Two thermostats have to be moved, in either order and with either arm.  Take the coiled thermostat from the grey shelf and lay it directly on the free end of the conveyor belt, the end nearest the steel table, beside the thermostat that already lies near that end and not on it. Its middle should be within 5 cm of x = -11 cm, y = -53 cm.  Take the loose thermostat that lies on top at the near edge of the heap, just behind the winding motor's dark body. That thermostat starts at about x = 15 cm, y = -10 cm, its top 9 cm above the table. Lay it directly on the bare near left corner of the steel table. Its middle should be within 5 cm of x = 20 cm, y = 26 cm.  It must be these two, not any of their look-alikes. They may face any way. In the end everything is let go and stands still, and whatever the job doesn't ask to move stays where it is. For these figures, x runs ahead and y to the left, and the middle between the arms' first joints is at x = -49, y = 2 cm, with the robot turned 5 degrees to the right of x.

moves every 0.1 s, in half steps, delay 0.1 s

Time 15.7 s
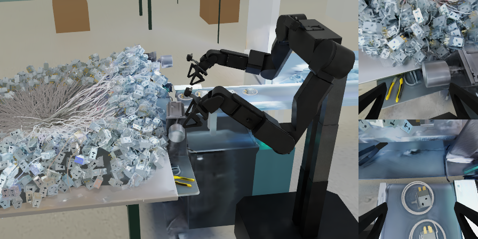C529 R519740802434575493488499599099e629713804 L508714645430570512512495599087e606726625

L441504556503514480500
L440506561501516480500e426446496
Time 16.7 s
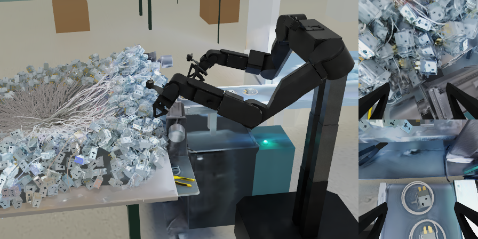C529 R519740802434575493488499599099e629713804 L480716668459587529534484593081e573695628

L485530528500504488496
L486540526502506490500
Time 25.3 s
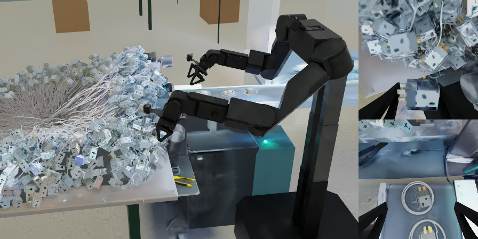C529 R519740802434575493488499599099e629713804 L489721619467594509518496598051e580683594

L501524439494494501490
L505534432494492499490
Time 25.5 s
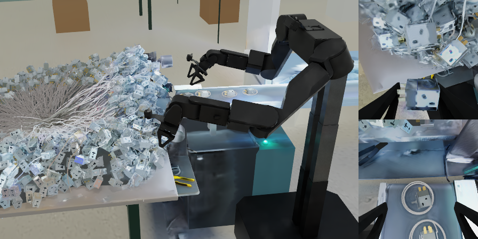C529 R519740802434575493488499599099e629713804 L489723614467594507517499599051e582682591

L507526440494492497490
L512534435494490497490
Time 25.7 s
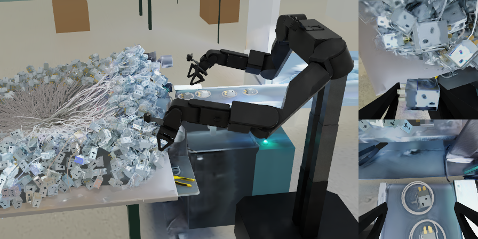C529 R519740802434575493488499599099e629713804 L489726610467594505515500599051e582682590

L510542437494492497490
L513552427493492495490e508494485
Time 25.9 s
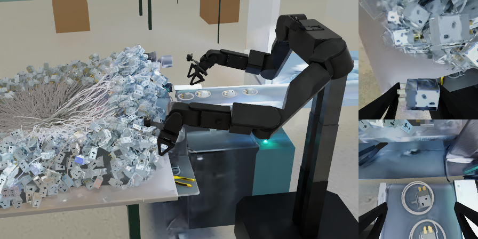C529 R519740802434575493488499599099e629713804 L489728605466594504514501599051e583682589

L512540439495492495490
L508542447494492497490
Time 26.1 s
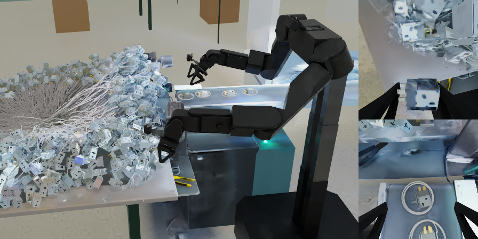C529 R519740802434575493488499599099e629713804 L490733600468595501512503599051e584681588

L501544458498494502490
L504550460496496497490
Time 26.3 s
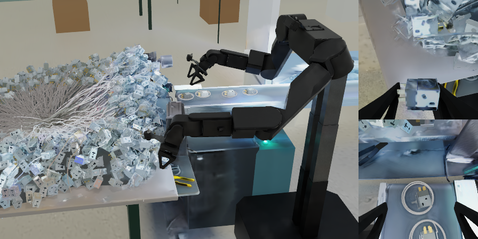C529 R519740802434575493488499599099e629713804 L490736596467594500511504599051e584681588

L507538471497496495490
L502534484
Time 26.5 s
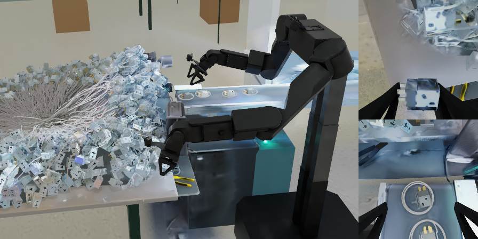C529 R519740802434575493488499599099e629713804 L491741591468595498509505599051e584681588

L494528499
L496528501
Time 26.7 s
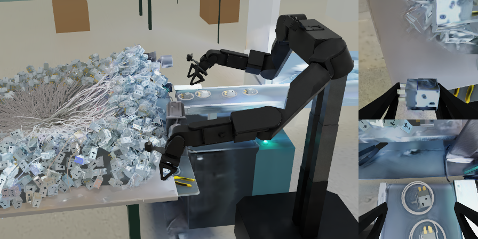C529 R519740802434575493488499599099e629713804 L491744590468595498509505599051e583681589

L494520497
L495514493
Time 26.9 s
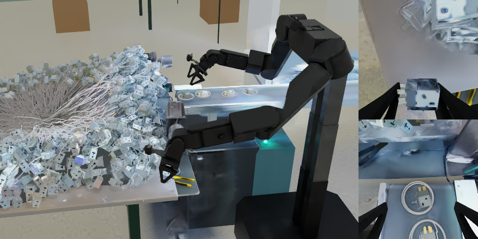C529 R519740802434575493488499599099e629713804 L491748590469595498509505599051e582682590

L493508495
L490504498
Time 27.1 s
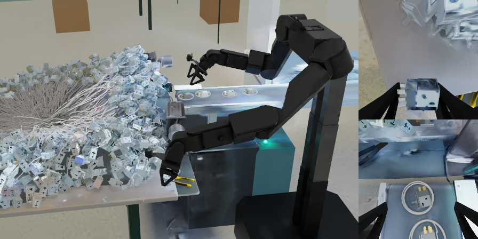C529 R519740802434575493488499599099e629713804 L492750589469595498509505600051e582682591

L488502500
L490502500
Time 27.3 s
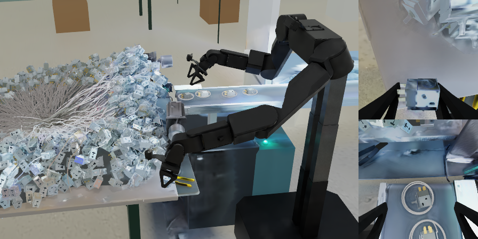C529 R519740802434575493488499599099e629713804 L492751589469595498509505600051e581682592

L492496499
L492492499
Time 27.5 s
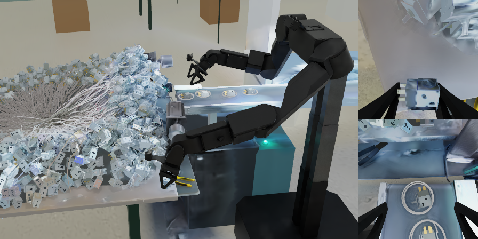C529 R519740802434575493488499599099e629713804 L491752589469595498509505600051e580681593

L490490500
L490490500
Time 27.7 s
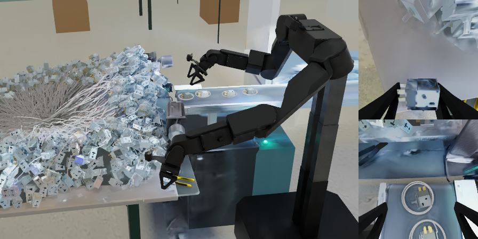C529 R519740802434575493488499599099e629713804 L492752588469595498508504600051e580681593

L491490503
L491490503
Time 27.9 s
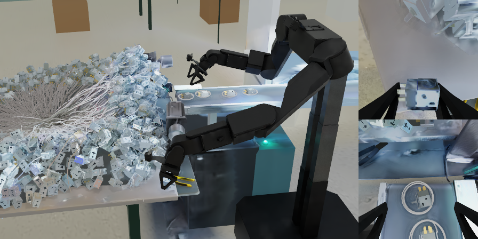C529 R519740802434575493488499599099e629713804 L491752588470595498508505600051e580681593

L491490505
L493492503
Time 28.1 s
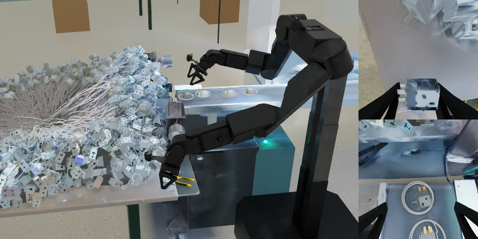C529 R519740802434575493488499599099e629713804 L491752588469595498509505599051e580681593

L495496503
hold
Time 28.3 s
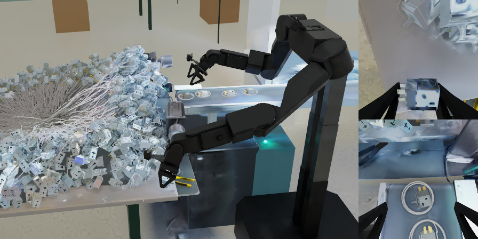C529 R519740802434575493488499599099e629713804 L490751589469595498509505599051e580681593

hold
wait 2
L500500498500500500525
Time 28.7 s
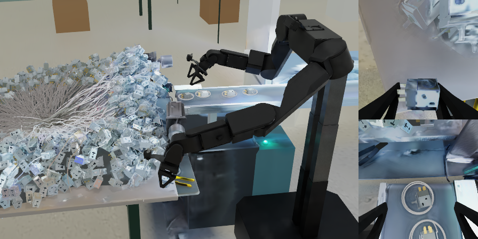C529 R519740802434575493488499599099e629713804 L490751589469595498509505599051e580681593

L500500498500500500525
L500500498500498500520
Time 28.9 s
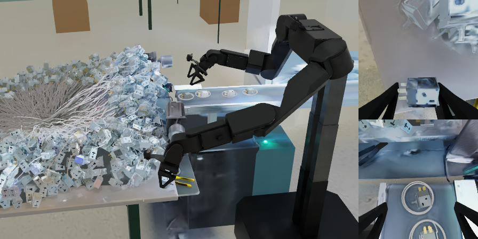C529 R519740802434575493488499599099e629713804 L490751589468595498509505599071e580681593

hold
L504504501
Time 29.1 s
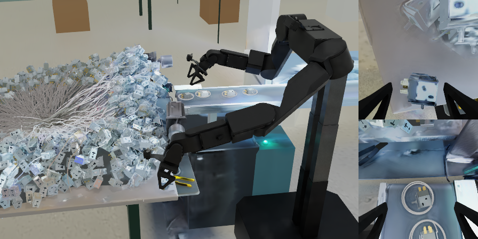C529 R519740802434575493488499599099e629713804 L490751589468595498509505599074e580680593

L502504500
L502504500
L506482501
L506460501
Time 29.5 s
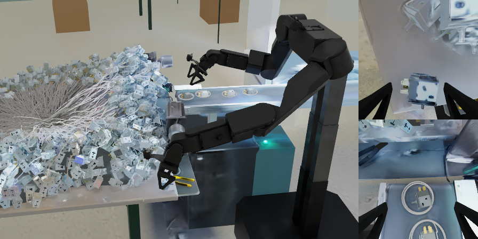C529 R519740802434575493488499599099e629713804 L490750589469595497508506600074e580680593

L509426509501504504500
L524412502
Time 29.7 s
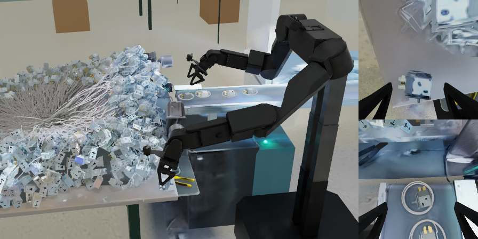C529 R519740802434575493488499599099e629713804 L491744590471596497508506600074e582681589

L536410506501504506500
L542416517503504507500
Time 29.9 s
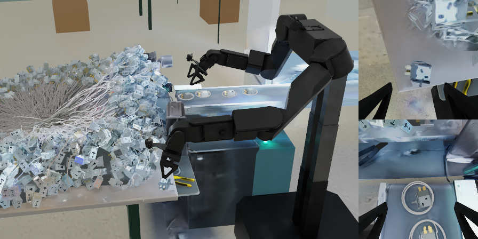C529 R519740802434575493488499599099e629713804 L494737589471596496507506600074e586681585

L526448518503506507500
L508478511501506506500
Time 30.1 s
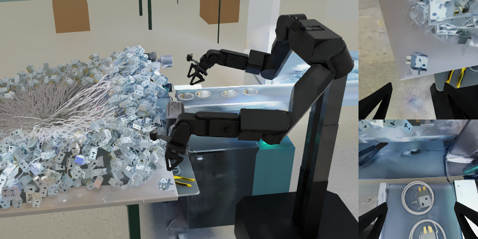C529 R519740802434575493488499599099e629713804 L497730591470595497507506600074e590681581

L504500503
L506502501
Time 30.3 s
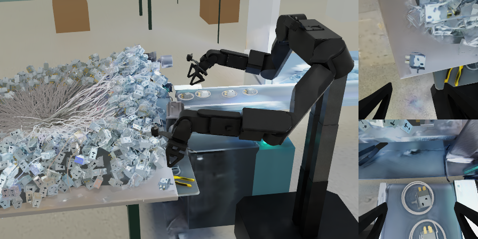C529 R519740802434575493488499599099e629713804 L498728591468595497509506599074e591681580

L506504501
L506504501
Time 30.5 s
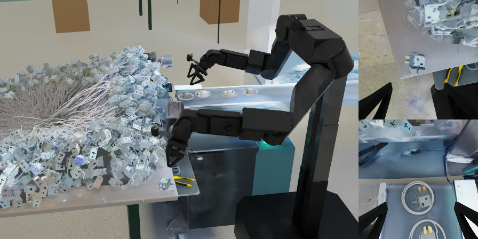C529 R519740802434575493488499599099e629713804 L498728592468595497509506599074e591681580

L504502499
L503500496
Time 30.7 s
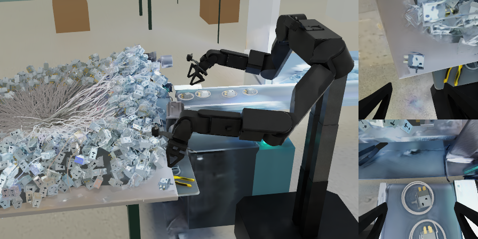C529 R519740802434575493488499599099e629713804 L498729592469595498509505599074e591682580

L501498494
hold
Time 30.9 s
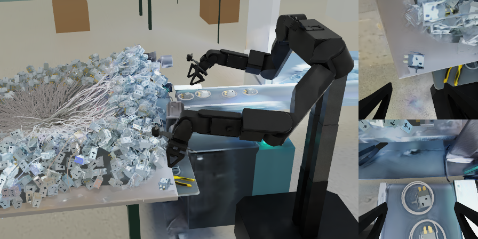C529 R519740802434575493488499599099e629713804 L498729592468595498509505599074e591682580

hold
hold
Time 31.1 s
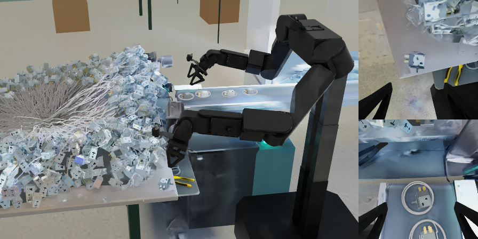C529 R519740802434575493488499599099e629713804 L498729592468595498509505599074e592682580

hold
hold
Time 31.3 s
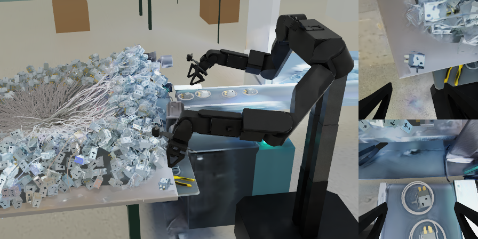C529 R519740802434575493488499599099e629713804 L498729592468595498509505599074e592682580

hold
hold
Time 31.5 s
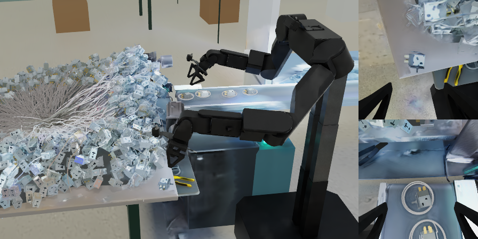C529 R519740802434575493488499599099e629713804 L498729592468595498509505599074e592682580

hold
hold
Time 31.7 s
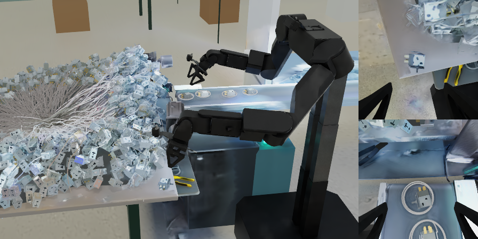C529 R519740802434575493488499599099e629713804 L498729592468595498509505599074e592682580

hold
hold
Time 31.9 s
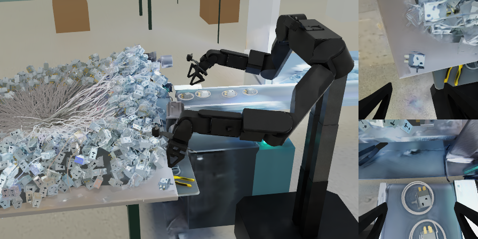C529 R519740802434575493488499599099e629713804 L498729592468595498509505599074e592682580

hold
hold
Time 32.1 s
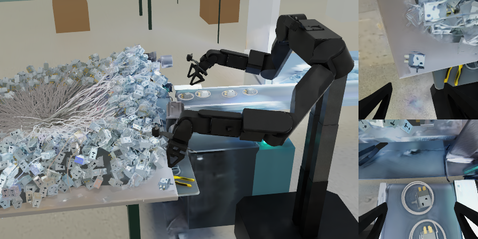C529 R519740802434575493488499599099e629713804 L498729592468595498509505599074e592682580

done
